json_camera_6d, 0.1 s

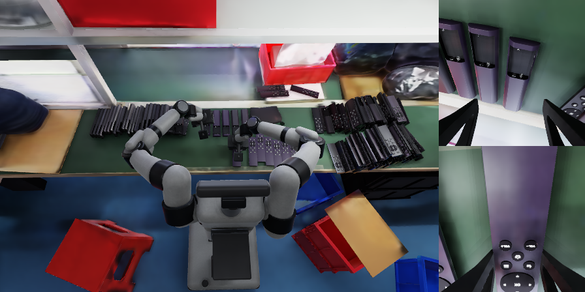R 91 17 1310, -1 46 89, -100 -2 0, 41. L -74 -123 1290, 16 18 97, -98 18 12, 63. Camera 1194, 1 -45 -89
{"right": {"position": [0.091, 0.017, 1.310], "rotation": [-0.019, 0.887, -0.461, -1.000, -0.022, -0.002], "gripper": 0.041}, "left": {"position": [-0.074, -0.123, 1.290], "rotation": [0.148, 0.967, -0.208, -0.977, 0.176, 0.123], "gripper": 0.063}}

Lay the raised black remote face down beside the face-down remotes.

{"right": {"position": [0.091, 0.003, 1.290], "rotation": [-0.026, 0.883, -0.469, -0.999, -0.043, -0.026], "gripper": 0.031}, "left": {"position": [-0.073, -0.124, 1.266], "rotation": [0.221, 0.941, -0.255, -0.938, 0.277, 0.210], "gripper": 0.064}}
